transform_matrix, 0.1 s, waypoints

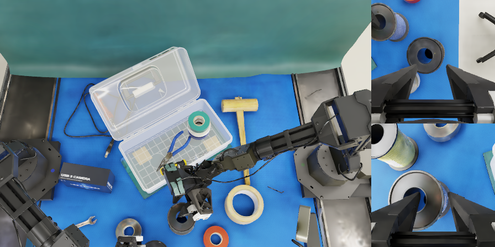R -128 2 86, -39 52 -76, 91 33 -24, 37. L -284 75 186, 11 -41 -90, -99 2 -13, 39. Camera -282 2 1018, 40 -2 -91, -2 -100 2
right matrix: -0.124 0.912 -0.392 -0.128 0.784 0.332 0.524 0.002 0.608 -0.242 -0.756 0.086; gripper: 0.037
left matrix: -0.073 -0.991 0.112 -0.284 -0.910 0.020 -0.414 0.075 0.408 -0.132 -0.903 0.186; gripper: 0.039

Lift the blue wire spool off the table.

right matrix: -0.132 0.911 -0.390 -0.128 0.782 0.338 0.525 0.002 0.610 -0.236 -0.757 0.086; gripper: 0.000
left matrix: -0.068 -0.991 0.112 -0.281 -0.909 0.015 -0.417 0.075 0.412 -0.130 -0.902 0.186; gripper: 0.040
